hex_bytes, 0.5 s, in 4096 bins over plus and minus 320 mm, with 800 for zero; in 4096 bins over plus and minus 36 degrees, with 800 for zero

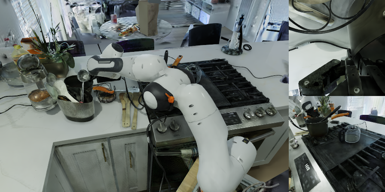R -345 657 981, -60 76 26, -70 -33 -63, 5. Camera 758, 0 63 78, 100 0 0

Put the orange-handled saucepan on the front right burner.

7597BB7B28E9772715FFF
